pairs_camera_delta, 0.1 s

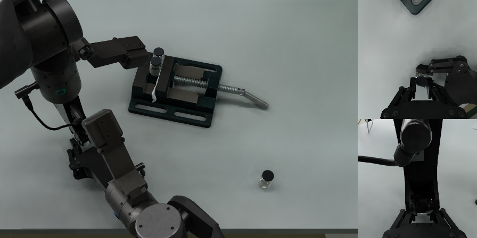R -164 36 806, -55 -48 68, 82 -48 33, 20. L -165 24 788, -2 49 87, 58 71 -39, 19. Camera 735, 4 -51 -86

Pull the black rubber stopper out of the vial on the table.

R: grip=-20 | L: position x=+0 y=+0 z=+0 grip=-4
